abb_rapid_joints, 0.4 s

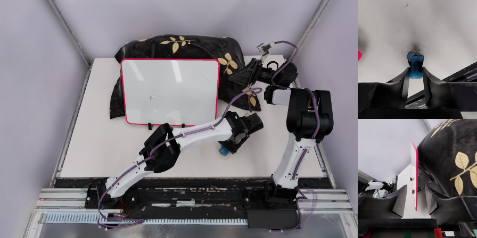R joints -7 121 69 71 -78 57, 451 -180 211, 31 95 8, 76 -20 -62, 45. L joints -67 143 127 -60 -8 -21, 206 -163 38, 22 -18 -96, -71 -70 -3, 27. Camera -111 13 855, 49 3 -87, 1 -100 -3
T_ROB_R: MoveAbsJ [-6.6,120.6,68.8,71.4,-77.5,57.3], vmax, fine, tool0;
T_ROB_R: g_MoveTo 44.9;
T_ROB_L: MoveAbsJ [-67.3,142.8,127.5,-60.2,-7.7,-20.9], vmax, fine, tool0;
T_ROB_L: g_MoveTo 26.5;

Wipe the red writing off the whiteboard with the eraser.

T_ROB_R: MoveAbsJ [-6.6,120.7,68.7,71.0,-77.2,56.9], vmax, fine, tool0;
T_ROB_R: g_MoveTo 44.7;
T_ROB_L: MoveAbsJ [-66.3,143.6,125.8,-59.3,-5.8,-20.3], vmax, fine, tool0;
T_ROB_L: g_MoveTo 20.4;
